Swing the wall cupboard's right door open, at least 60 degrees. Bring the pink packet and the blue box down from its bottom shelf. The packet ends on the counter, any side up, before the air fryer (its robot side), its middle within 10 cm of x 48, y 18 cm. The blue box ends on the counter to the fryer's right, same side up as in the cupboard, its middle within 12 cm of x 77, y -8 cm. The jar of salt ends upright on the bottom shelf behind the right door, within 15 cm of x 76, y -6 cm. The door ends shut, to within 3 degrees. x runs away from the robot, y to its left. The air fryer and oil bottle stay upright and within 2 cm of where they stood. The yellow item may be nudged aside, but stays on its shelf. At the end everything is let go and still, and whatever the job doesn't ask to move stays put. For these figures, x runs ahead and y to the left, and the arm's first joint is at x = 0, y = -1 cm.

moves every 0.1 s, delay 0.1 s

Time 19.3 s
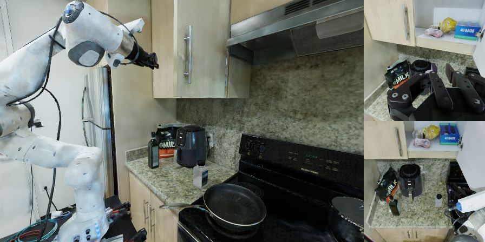C509 R470463430546520586588499453024e341519374

R528505533499504502500
R529504534498504502500
R530504539498503503500
R526502531499503502500
R527500532499503502500
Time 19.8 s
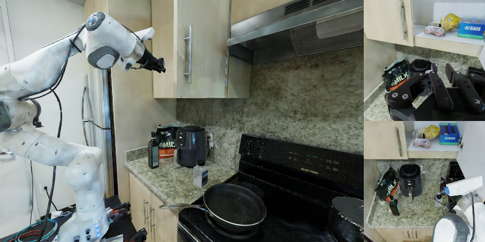C509 R476465443547524585588499452024e345514378

R528498534498503502500
R530497539498503502500
R526497533498502501500
R528497535498502501500
R529497536499502502500
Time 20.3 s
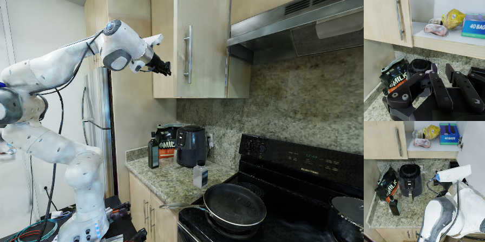C509 R482466456547529583587499451024e350508382

R531497541499502502500
R527497534
R527497536499502501500
R528496537498502501500
R529496542498502502500
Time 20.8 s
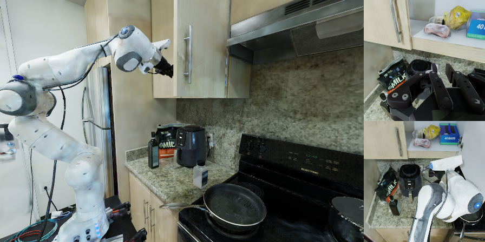C509 R489467469547533582587500451024e357503387

R526496534498502501500
R529498534498503501500
R531499535497503501500
R533499539496504501500
R529499531497504501500
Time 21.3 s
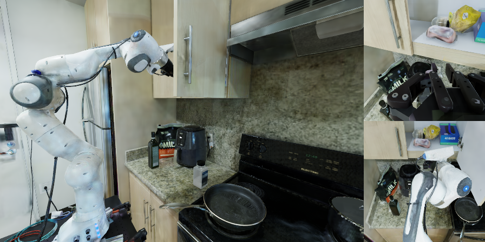C509 R494467484545536582587501451024e366498392

R531499532497504501500
R532499533497503501500
R534499538496503501500
R530498531497503500500
R532498533497503500500
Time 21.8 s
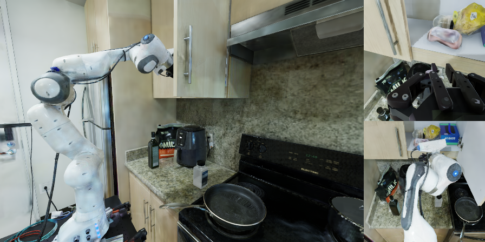C509 R501468497545540580587501451024e375495397

R532498535497503500500
R533498538497503501500
R530498533497503501500
R529497530498503500500
R527496525498503500500
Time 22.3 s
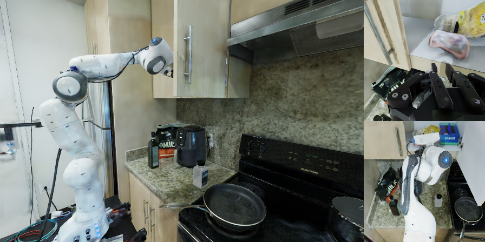C509 R507469510545544578587501450024e386492403

R525496522
R522496520
R520496517
R519497514500502499500
R517497511
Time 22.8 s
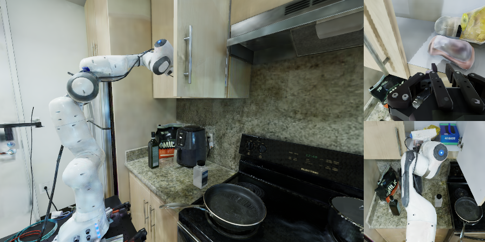C509 R511470518545546576586501449024e394492407

R516497510499502499500
R516497510
R515498510
R514498508
R513499505
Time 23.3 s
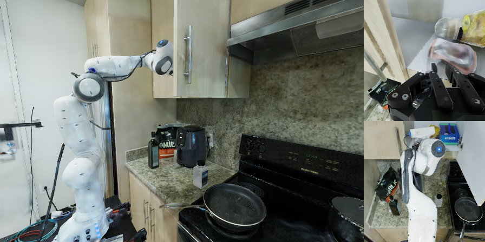C509 R514469521545547576586500449024e398492409

R511498502
R510498501
R509499501
R509499501
R508500501
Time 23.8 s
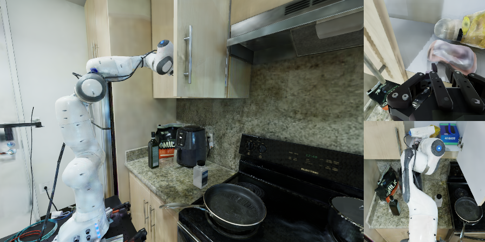C509 R515469522545547576586500449024e400492409

R506500501
R504500501
R501499500
hold
hold
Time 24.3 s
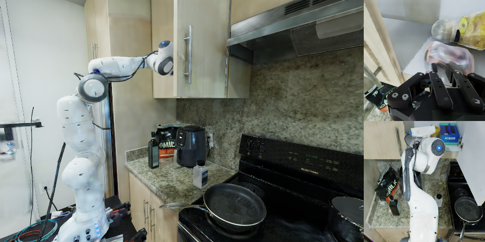C509 R517469523546547575585500448024e401493410

hold
hold
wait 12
R499508508498496502476
R499515516496492503476
R501521524495490503479
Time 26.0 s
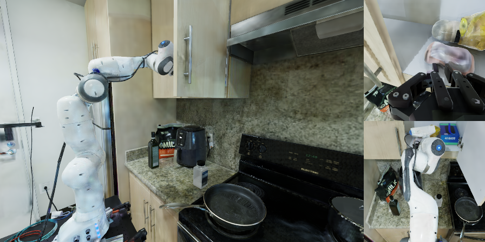C509 R516469523546547575586500448015e402493410

R505522529496489502490
R510515530497491500500
R512508528498493500500
R513501527499494499500
R514497527500495499500
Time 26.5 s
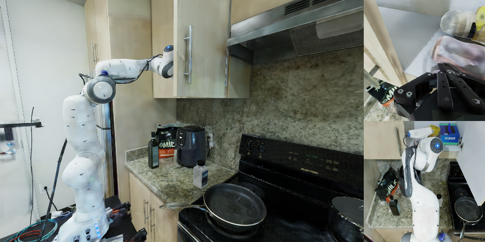C509 R518477530540552576589500454000e408494413

R514496527500496500500
R515496527
R514497526
R512497523
R509496517
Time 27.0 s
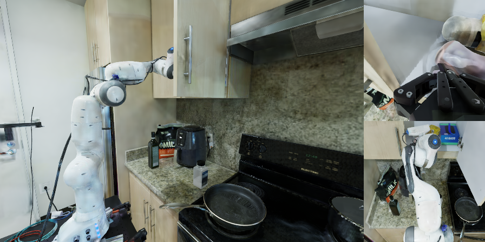C509 R522476537539552576589498455000e416496416

R506494513
R499485502
R494476494
R492470481
R493468471500498501500
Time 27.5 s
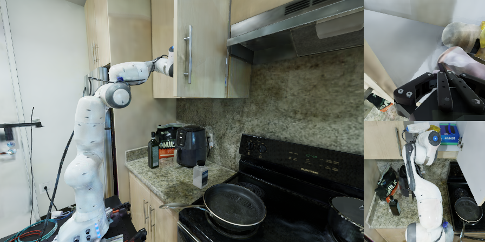C509 R522472538538551577590499456000e420497418

R499477461501497501500
R502486458501495501500
R504494460501493500500
R502500472500494500500
R501504478499494499500
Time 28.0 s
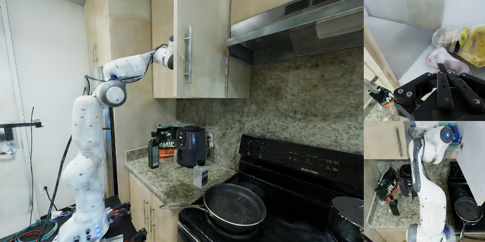C509 R524463525537549579590501457000e418496415

R499506482499495499500
R498506482499495499500
R498506482499495499500
R497505484499495499500
R497505486499495499500
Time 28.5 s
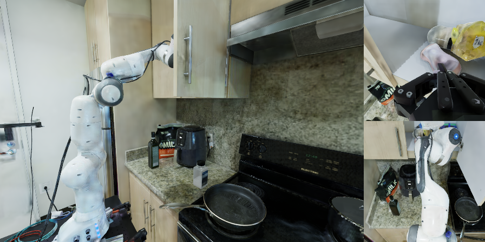C509 R526463518536549580591501459000e417495412

R497505488499495499500
R497505488500495499500
R497505489500495499500
R496505490500496499500
R495505493499496499500
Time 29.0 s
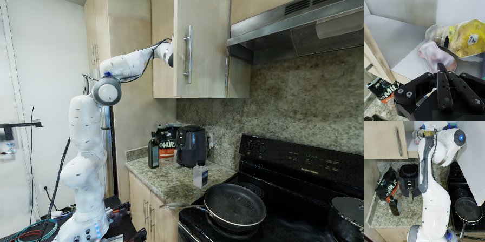C509 R527462515535548581592501460000e416495411

R494505496499496500500
R494505497499496500500
R495504497499496500500
R495504497499497499500
R496503498
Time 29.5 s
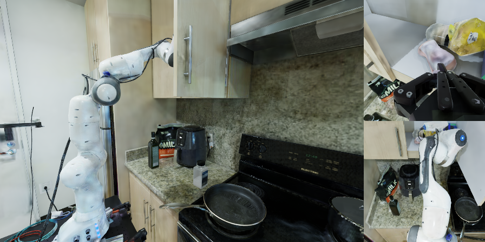C509 R527463514533548581592501462000e416495411

R497503499
R498502499
hold
hold
hold
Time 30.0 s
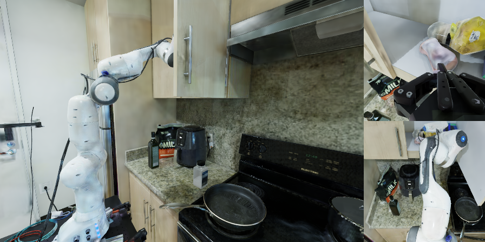C509 R526464513532549581593499463000e415495411

hold
hold
R505501504501497500540
R509502508502495500540
R514503511502493500540
R519503514503492500540
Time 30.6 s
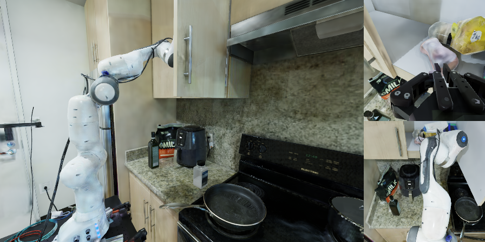C509 R526465513531549582594499465018e416495411

R521501516503492500540
R522499518504491499540
R521498520504491499540
R520497521504490499537
R518498522504491499528
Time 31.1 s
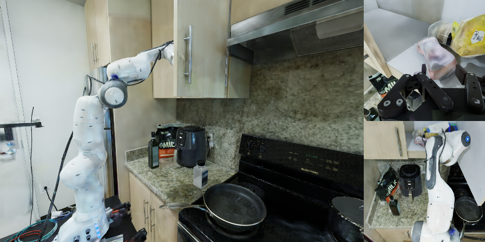C509 R531468516524548585596500473065e424498412

R517499522504492499518
R515503522504494500509
R513505522503495500500
R510508521503497500500
R508509520502498499500
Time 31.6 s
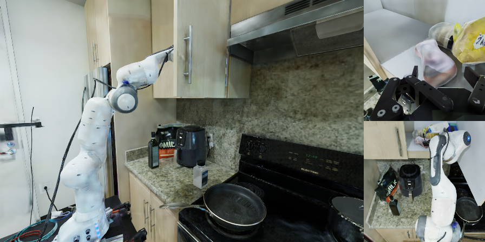C509 R535471521518546587598500480088e432502415

R507510519
R507509518
R508509517
R508508516
R508507515503501499500
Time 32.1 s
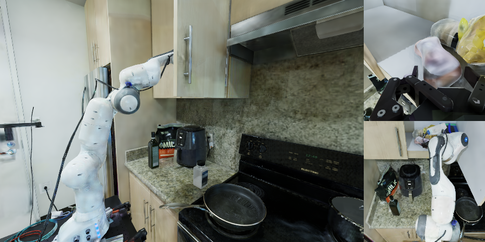C509 R536475525515546587598500483088e434503416

R508507515503501499500
R508507514503501499500
R508507514
R507504513
R506501511
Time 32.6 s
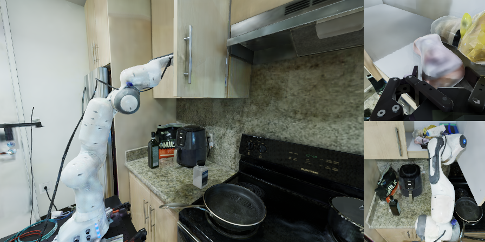C509 R536479527515546588599500483088e434503416

R506499510
R506498509
R506498509
R506498509
R505499509
R504500506
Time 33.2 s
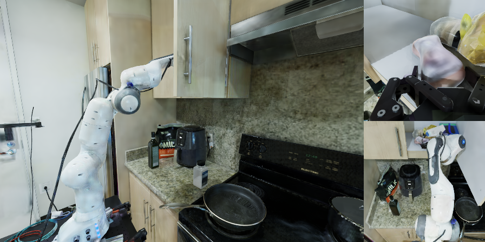C509 R537479529516544588598500482088e434503417

R503500503
R502500501
hold
hold
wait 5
R501499499500500500460
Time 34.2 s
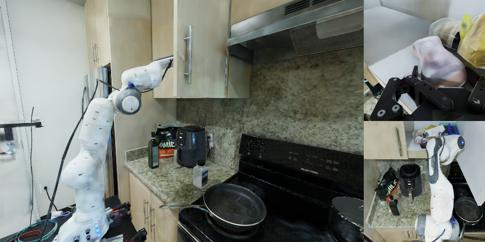C509 R538479530516543589598500482088e434503417

R501499499499500500460
R500500499499500500460
R500501500499500501460
R499501500499500501460
R499501500499500501460
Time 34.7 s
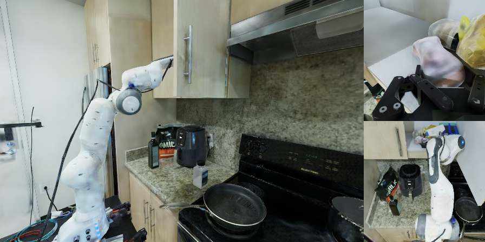C509 R538478530517543589598499482079e435503417

R498501500
R498501500
R498501499
R498501499
R494495490
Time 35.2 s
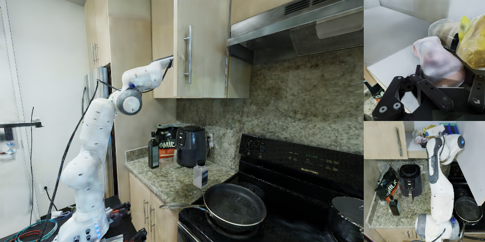C509 R538478530517544588598499482079e435503417

R490488481
R483483470500502500490
R476478461501503500490
R475480464501503500490
R468488463500506500490
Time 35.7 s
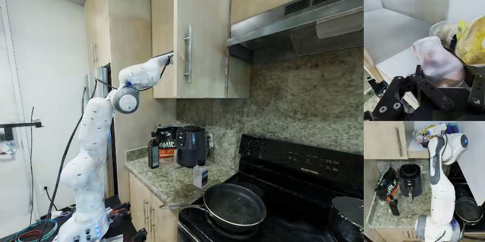C509 R536474524517544588598500481079e431501415

R463496464500508500490
R459502462500510500490
R468505467500509499490
R468506464500510499490
R468508463501512498490
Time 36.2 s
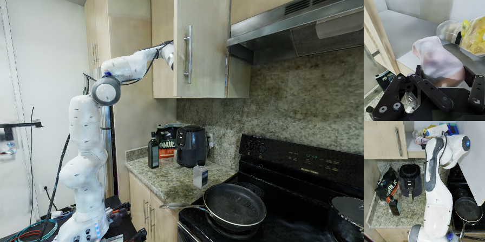C509 R524469515521545587597501476079e415495410

R466508460502513498490
R473508466502511498490
R470513466502511498490
R469519466502511498490
R467524464503511498490
